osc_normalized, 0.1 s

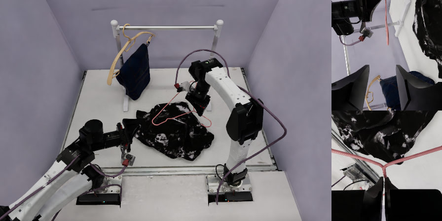R 284 -177 200, -14 19 -97, 80 -56 -23, 3. L 182 103 282, 36 -89 -28, -10 26 -96, 47. Camera -164 -16 933, 54 0 -84, -1 -100 -1

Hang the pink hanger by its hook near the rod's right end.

[0.000, 0.000, 0.000, -0.001, 0.004, 0.002, 1.00, 0.000, 0.000, 0.000, 0.000, 0.000, 0.000, 0.01]
